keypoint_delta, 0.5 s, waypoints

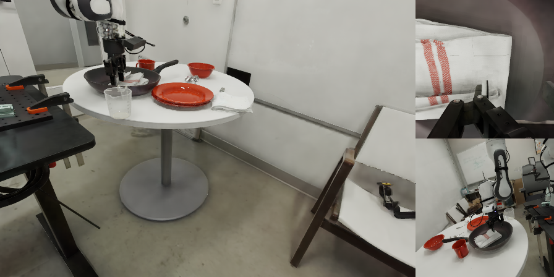R -344 289 858, 0 100 0, -9 0 -100, 66. Camera 336, 6 52 85, 99 -11 0

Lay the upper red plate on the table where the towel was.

R509452505509500502493499495
